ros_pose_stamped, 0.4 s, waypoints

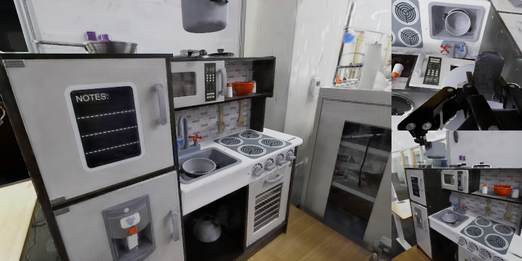R 526 6 501, 40 2 -92, -5 100 0, 30. Camera 165 344 331, 80 -52 -31, -56 -83 -4
pose: {position: {x: 0.5259, y: 0.0060, z: 0.5006}, orientation: {x: -0.027, y: 0.978, z: 0.005, w: 0.206}}
gripper: {position: 0.0297}

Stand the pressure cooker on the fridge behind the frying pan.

pose: {position: {x: 0.6472, y: 0.1387, z: 0.5117}, orientation: {x: -0.154, y: 0.966, z: 0.034, w: 0.204}}
gripper: {position: 0.0000}
